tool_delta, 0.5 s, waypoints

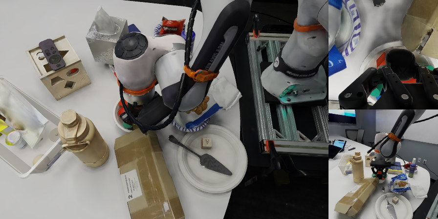R -66 712 334, 0 100 0, -78 0 -63, 38. Camera 776, 0 89 46, 100 -1 0

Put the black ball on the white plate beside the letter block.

R506487441500500497462
